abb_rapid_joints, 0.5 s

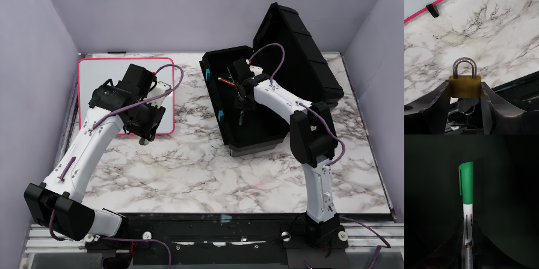R joints 26 126 101 -39 18 34, 461 -113 50, 49 -10 -87, -21 -98 0, 9. L joints -22 80 85 -72 2 4, 256 204 219, 35 -17 -92, -44 -90 0, 35. Camera -157 43 956, 48 0 -88, 0 -100 0
T_ROB_R: MoveAbsJ [25.7,125.8,100.7,-39.5,18.4,34.0], vmax, fine, tool0;
T_ROB_R: g_MoveTo 8.7;
T_ROB_L: MoveAbsJ [-22.2,79.9,84.5,-71.6,2.4,4.2], vmax, fine, tool0;
T_ROB_L: g_MoveTo 35.4;

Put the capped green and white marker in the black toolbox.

T_ROB_R: MoveAbsJ [25.6,127.1,98.9,-35.0,21.8,35.1], vmax, fine, tool0;
T_ROB_R: g_MoveTo 0.0;
T_ROB_L: g_MoveTo 0.0;
